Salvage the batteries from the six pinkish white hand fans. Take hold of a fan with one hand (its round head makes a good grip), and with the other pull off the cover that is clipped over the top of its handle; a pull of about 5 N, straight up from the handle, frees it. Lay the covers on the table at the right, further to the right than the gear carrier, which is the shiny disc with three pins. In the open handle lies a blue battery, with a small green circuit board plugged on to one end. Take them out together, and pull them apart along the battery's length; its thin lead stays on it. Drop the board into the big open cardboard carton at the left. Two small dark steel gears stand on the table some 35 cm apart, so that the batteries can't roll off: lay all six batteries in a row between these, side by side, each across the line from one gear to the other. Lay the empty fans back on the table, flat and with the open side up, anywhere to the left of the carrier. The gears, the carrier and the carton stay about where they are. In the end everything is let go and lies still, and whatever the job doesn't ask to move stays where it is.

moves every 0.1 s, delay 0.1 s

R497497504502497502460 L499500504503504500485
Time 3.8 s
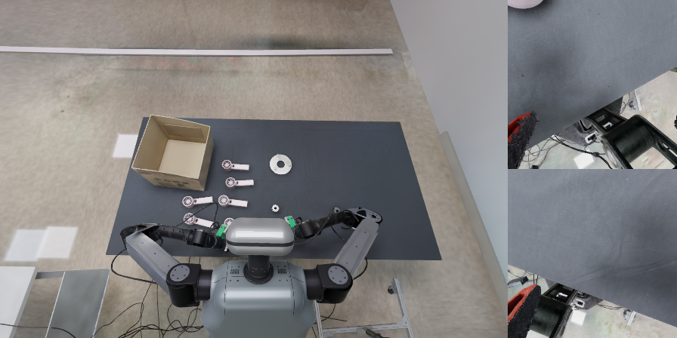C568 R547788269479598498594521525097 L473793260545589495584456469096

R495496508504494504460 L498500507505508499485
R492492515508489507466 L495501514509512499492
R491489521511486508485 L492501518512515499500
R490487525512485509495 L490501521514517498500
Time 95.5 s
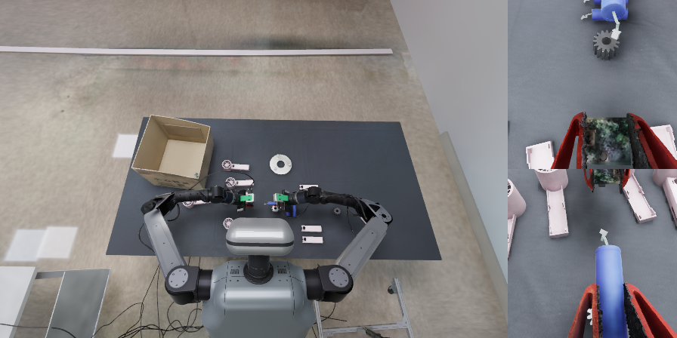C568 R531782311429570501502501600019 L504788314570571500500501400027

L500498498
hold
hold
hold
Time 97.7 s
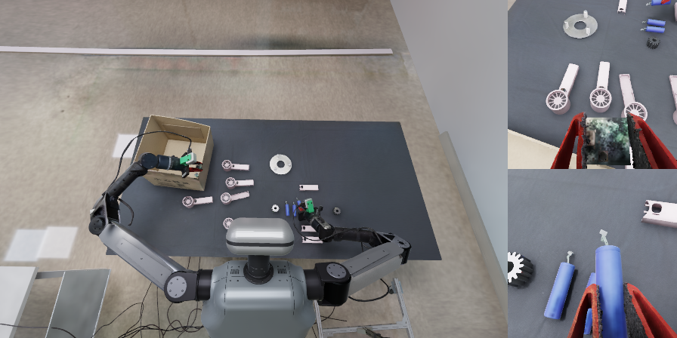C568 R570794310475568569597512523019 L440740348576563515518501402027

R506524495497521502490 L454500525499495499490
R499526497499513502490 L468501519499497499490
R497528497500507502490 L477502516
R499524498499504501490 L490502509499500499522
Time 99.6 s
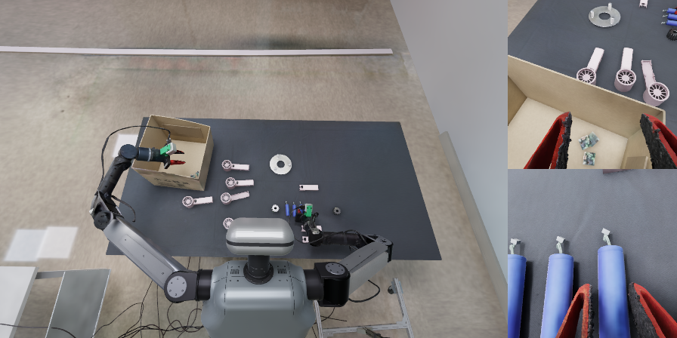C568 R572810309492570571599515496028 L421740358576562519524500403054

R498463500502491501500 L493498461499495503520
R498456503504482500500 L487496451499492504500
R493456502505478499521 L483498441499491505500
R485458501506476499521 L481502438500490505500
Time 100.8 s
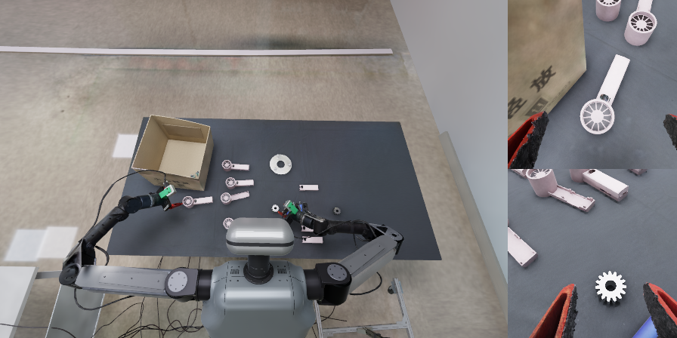C568 R538784305433559545560507580048 L409771318554576535552502415081

R457491500504479501500 L494556493495494503500
R462492499504481502500 L497549494496495503500
R472493500503486502500 L498537495497496502500
R479495501501490501500 L500528496497498501500
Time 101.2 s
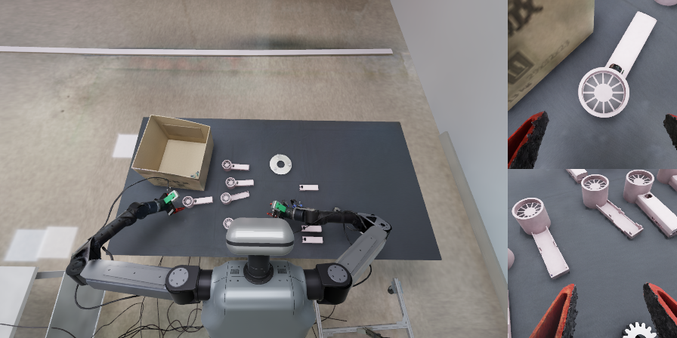C568 R523782304422556527534502594048 L405790316547581536560501420081

R488496501501494501500 L501515498
R495497502 L502506500
R499498501 L501501501
hold
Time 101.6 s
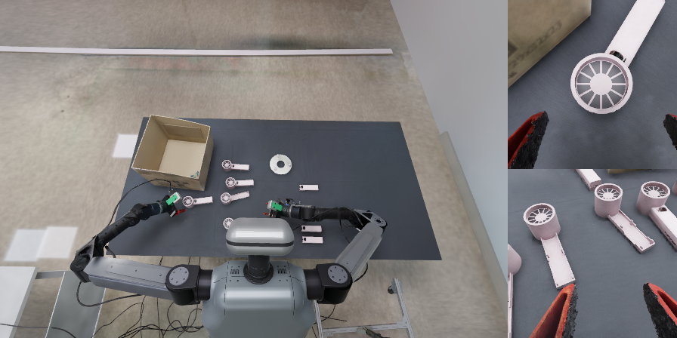C568 R519781304420555522527501596048 L406796315546582534560500420081

hold
hold
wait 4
L507508506
L514516512
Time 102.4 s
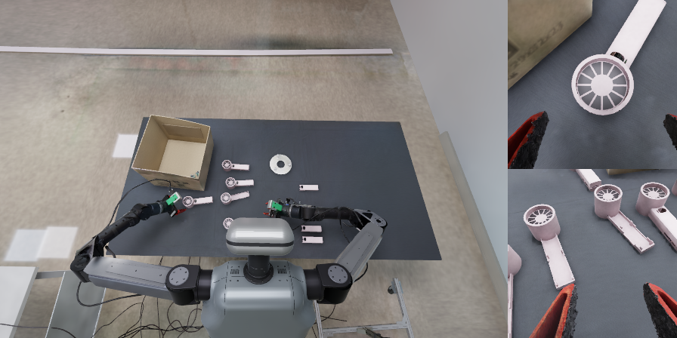C568 R519781305420555522527501596048 L405796316545582535561500421081

L522527514
L525534514
L521532509
L516526504
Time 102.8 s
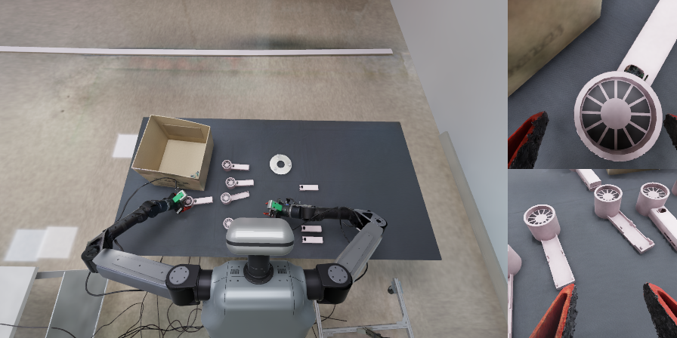C568 R519781305420555522527501596048 L411806322545582536562501421081

L509514501
L504506499
L502501499500500500460
L500500500500500500460
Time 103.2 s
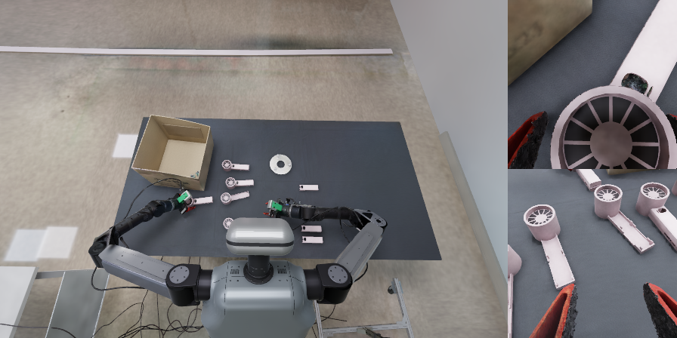C568 R519781305420555522527501596048 L414811322545582535561500421074

L501500500500500500460
L501500500500501500460
L501500499500501500460
L501500500500500500460
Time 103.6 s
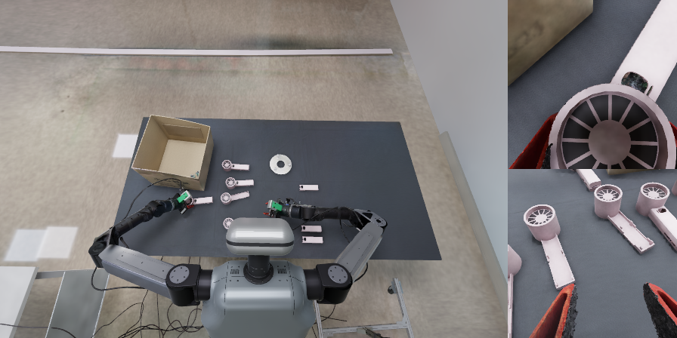C568 R519781305420555522527501596048 L413811323545582535561500421057

hold
hold
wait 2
L500491500
L500482500
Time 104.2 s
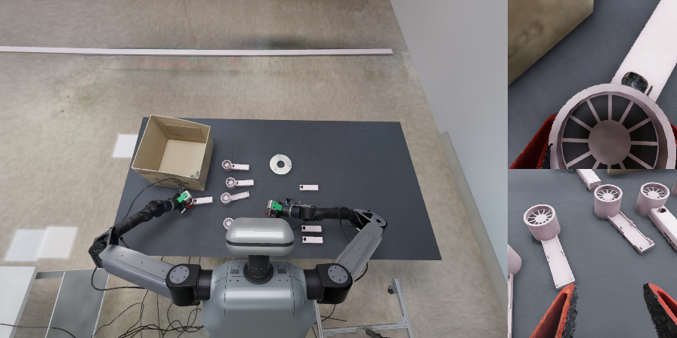C568 R519781305420555522527501596048 L414811322545582535561500421057

L503464502
L501450504
L520453504503503500490
L539462503503507500490
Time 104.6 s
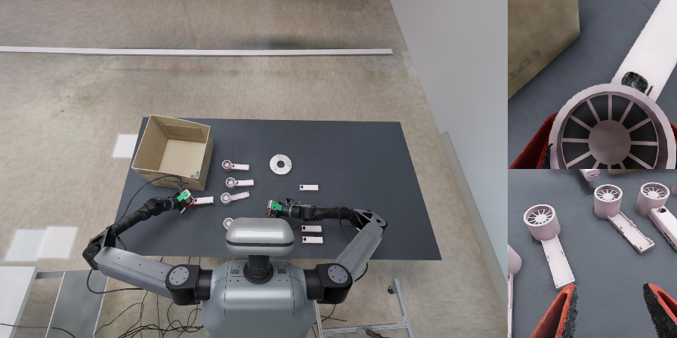C568 R519781305420555522527501596048 L417798321545583532560498420057

L557478500503509500490
L567488500503510499490
L571495497502511498490
L573496497501511498490
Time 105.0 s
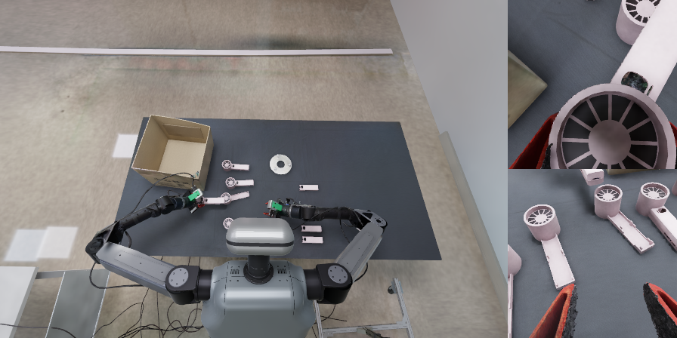C568 R519781305420555522527501596048 L439794319548583529552500414057

L573497496501511498490
L575496496501512498490
L575496495501512498490
L576495495501511498490
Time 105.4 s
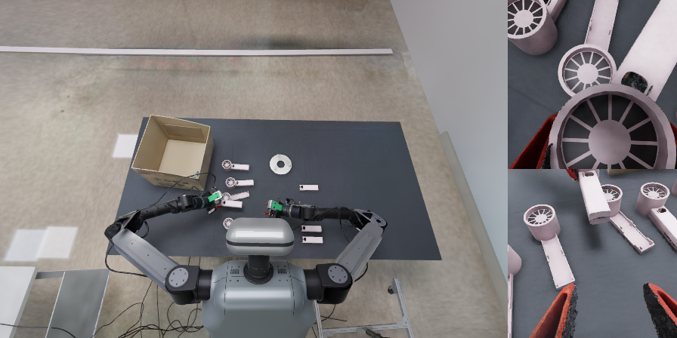C568 R519781305420555522527501596048 L463795317550584523541500409057

L574495494501511498490
L572495493502511497490
L562495495501510497490
L553496495500508498490
